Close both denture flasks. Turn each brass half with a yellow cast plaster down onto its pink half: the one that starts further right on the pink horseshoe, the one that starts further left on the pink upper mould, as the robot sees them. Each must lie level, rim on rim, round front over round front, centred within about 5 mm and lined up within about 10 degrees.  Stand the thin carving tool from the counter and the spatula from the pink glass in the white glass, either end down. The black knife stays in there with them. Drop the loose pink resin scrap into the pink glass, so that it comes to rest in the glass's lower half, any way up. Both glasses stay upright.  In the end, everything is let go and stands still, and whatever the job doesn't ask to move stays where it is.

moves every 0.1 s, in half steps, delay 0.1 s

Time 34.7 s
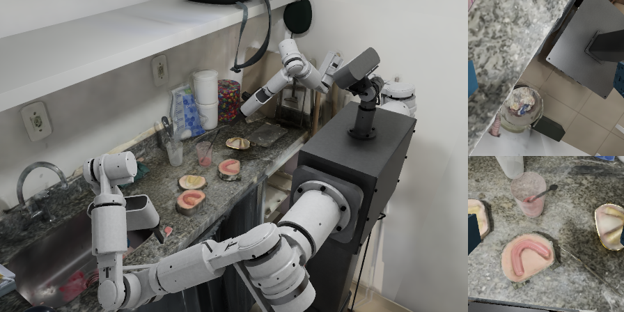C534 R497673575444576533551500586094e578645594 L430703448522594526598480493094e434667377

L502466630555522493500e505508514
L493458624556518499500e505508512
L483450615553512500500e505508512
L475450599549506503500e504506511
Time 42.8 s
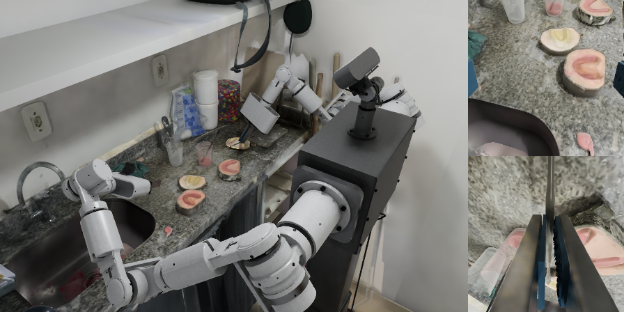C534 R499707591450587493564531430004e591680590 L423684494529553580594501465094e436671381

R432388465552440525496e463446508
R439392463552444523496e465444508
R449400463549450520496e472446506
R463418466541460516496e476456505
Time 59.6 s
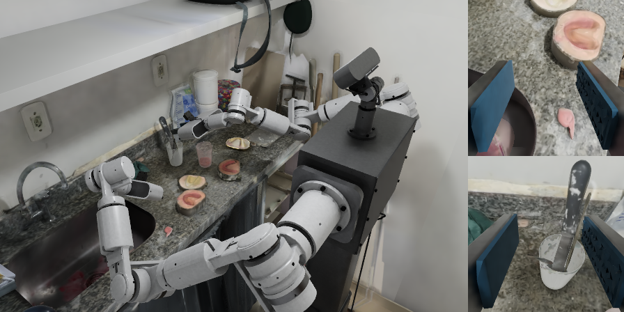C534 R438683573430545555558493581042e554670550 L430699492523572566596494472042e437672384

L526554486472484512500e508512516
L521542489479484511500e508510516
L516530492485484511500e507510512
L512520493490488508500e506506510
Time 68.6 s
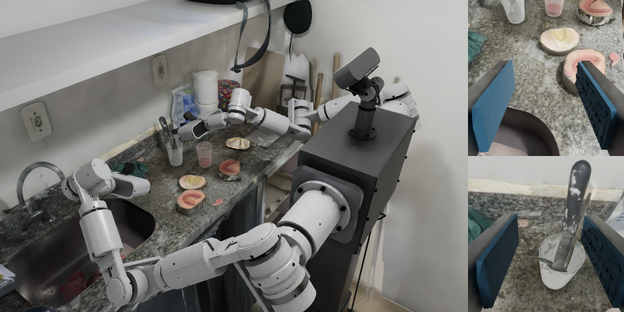C534 R438683573430545555558493581042e554671550 L422684494530553579594500465042e436670382

L500500502500500500540
L500500500500500500540
L500500500500500500528
L500502500500500500515
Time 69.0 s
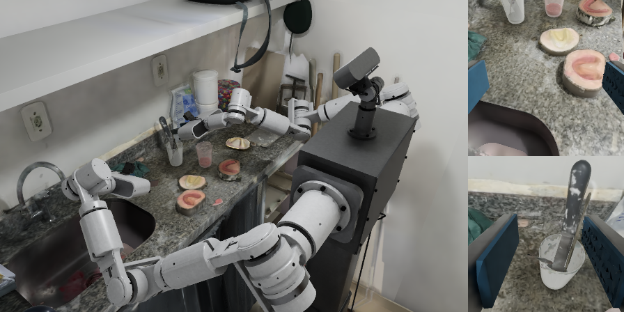C534 R438683573430545555558493581042e554671550 L423684494530553579594500465085e436670382

hold
hold
hold
R499502496500498500500e501500502
R501510488499494496500e503502507
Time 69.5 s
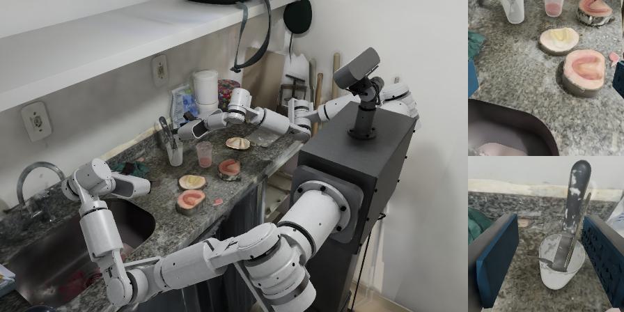C534 R438683572430545555558493581042e555671550 L423684494530553579594500465093e436670382

R503522478498488491500e505500514
R505532468497482487500e508500520
R512540460496478483500e509500525
R516546450496474481500e510500527
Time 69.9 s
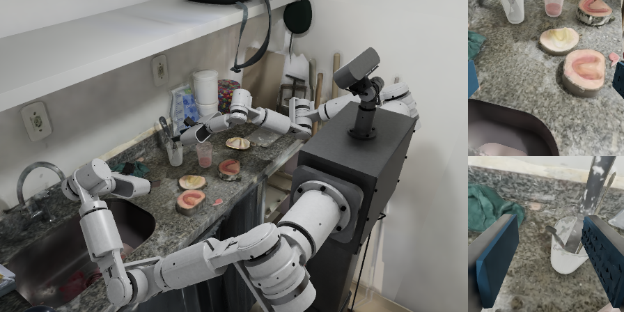C534 R439690566428552546548490587042e556671553 L423684494530553579594500465093e436670382

R522552442495470478500e513500532
R531554438495466476500e514498534
R541554432493462476500e518498537
R552554428493460476500e519498540
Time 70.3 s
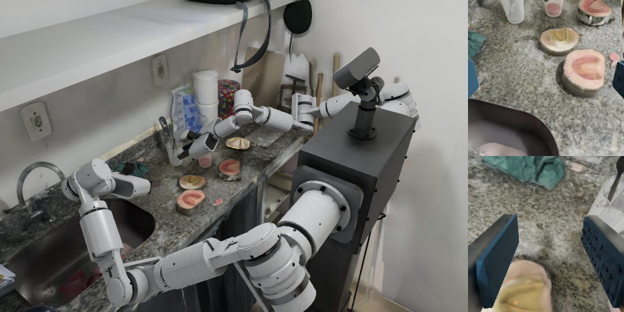C534 R445701552429566526523487596042e559671560 L423684494530553579594500465093e436670382

R560552430495460476500e520496538
R566550429493460476500e518496535
R572544431491462477500e519496533
R574536437492462480500e519494533
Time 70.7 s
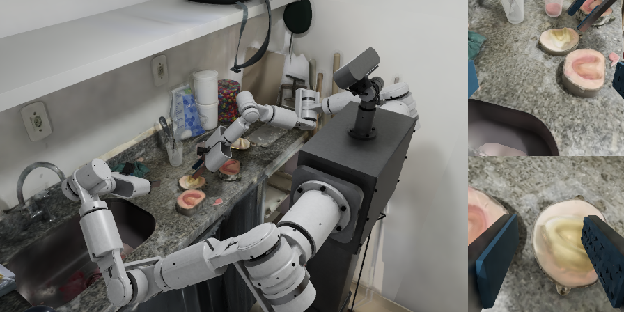C534 R458712536438578501490490599042e563671568 L423684494530553579594500465093e436670382

R573530445494466482500e518494529
R564522454494472484500e515496524
R556516462493476488500e512496519
R541512475496482493500e511498515
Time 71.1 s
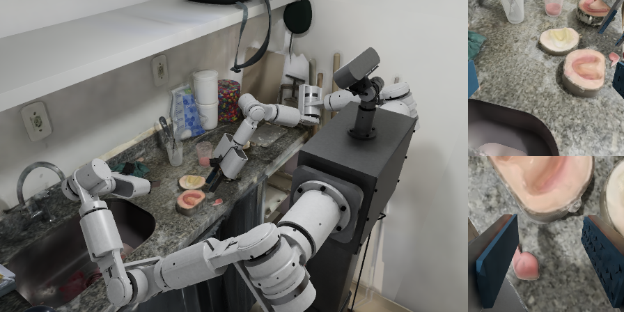C534 R473717525450585483465498594042e566670574 L423684494530553579594500465093e436670382

R524506487497490495500e504498507
R509502496e500498502
hold
hold
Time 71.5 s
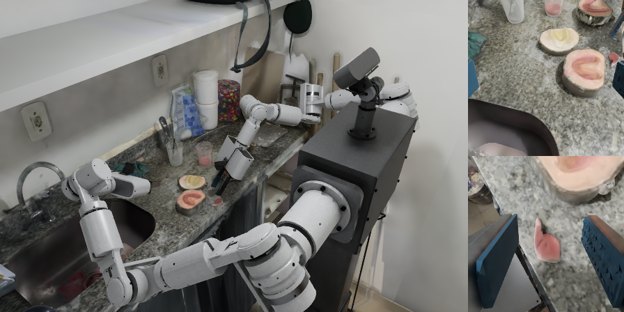C534 R477719522454586479459501591042e568670576 L423684494530553579594500465093e436670382

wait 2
R500526500e503512495
R500576498502500499500e513536489
R505588497505500497500e514540485
R504546499e508522494
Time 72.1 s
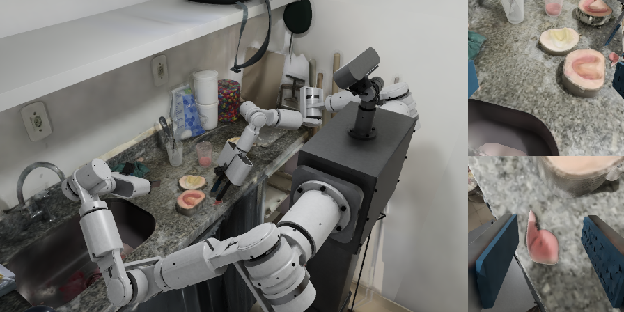C534 R477728523454587480459499591042e569673575 L423684494530553579594500465093e436670382

R502510499
R495508495
R499504498
hold
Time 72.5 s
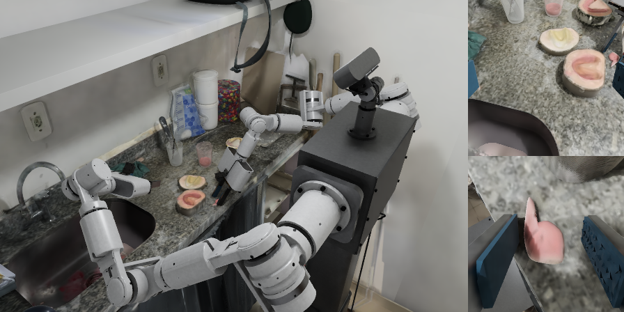C534 R477731523455587481459498591042e570675574 L423684494530553579594500465093e436670382

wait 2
R502502499e502502500
R503504497498498500500e502502500
R503504497e500502500
Re499500498
hold
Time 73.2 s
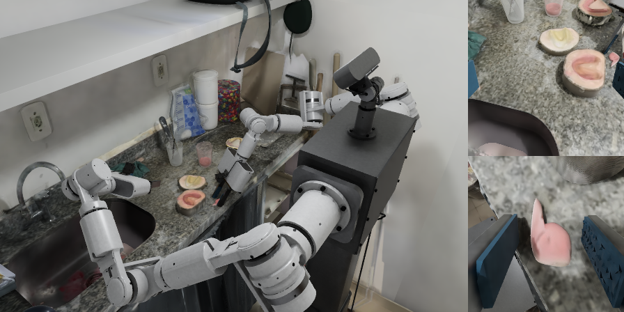C534 R478732522455587480458499591042e570675574 L423684494530553579594500465093e436671382

hold
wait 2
R500500500500500498460
R500500500500500498460
R500500500500500500469
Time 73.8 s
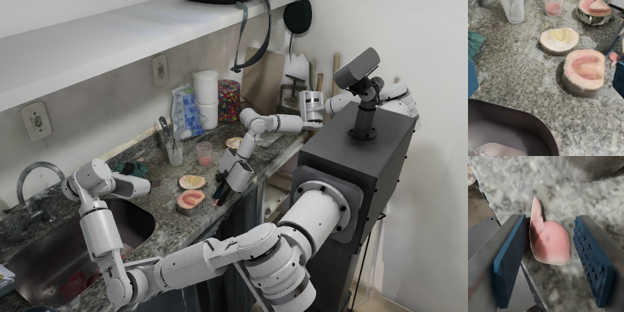C534 R478732522455587480458500591029e570675574 L423684494530553579594500465093e436671382

R500500500500500500474
R500500500500500500474
R500500500500500500474
R485468548503514507490e507494514
R455390656507544522490e524480547
R451328739510566535490e540468567
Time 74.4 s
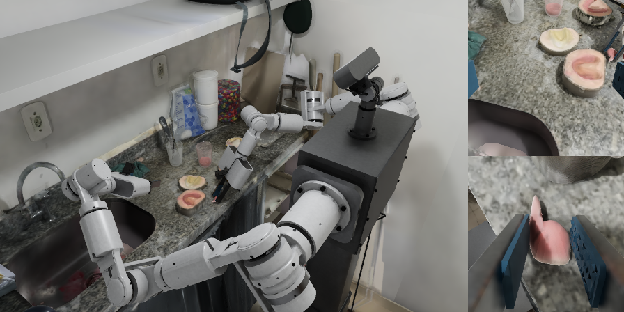C534 R475726530450585485467497594026e572675576 L423684494530553579594500465093e436671382

R473348707509556531490e536470558
R493432591505524514490e515486524
R500488516
hold
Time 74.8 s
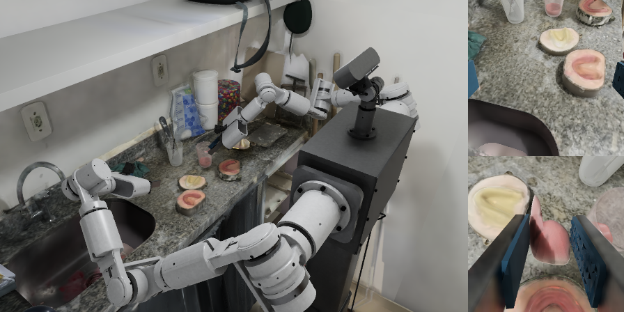C534 R470702563435576507498489599026e577670585 L423684494530553579594500465093e436671382

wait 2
R478502542494518507490e503510497
R449512628483550519490e511530490
R455520646483554519490e513534491
R483516572492524508490e505516495
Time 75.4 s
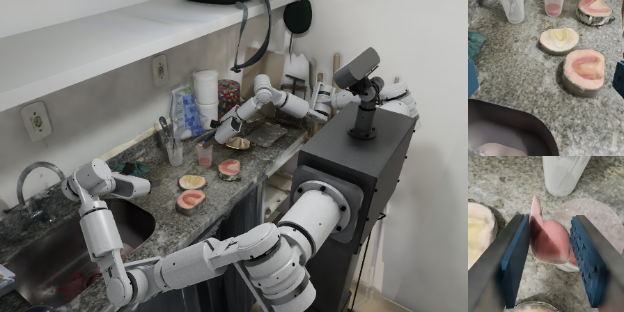C534 R464703579432571517521497598026e578673584 L423684494530553579594500465093e436671382

R497506514
hold
hold
hold
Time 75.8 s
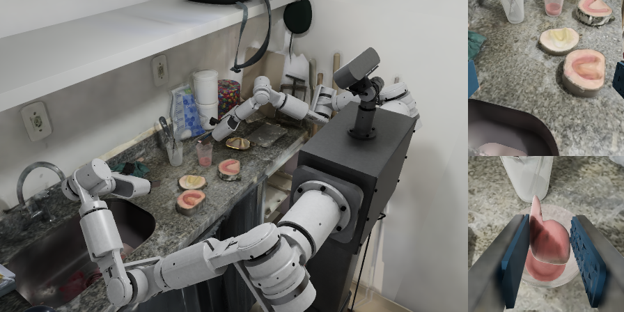C534 R462705584431570519527500596026e579675584 L423684494530553579594500465093e436671382

R502500500500500500540
R500500500500500500540
R500500502500500500540
R500500500500500500540
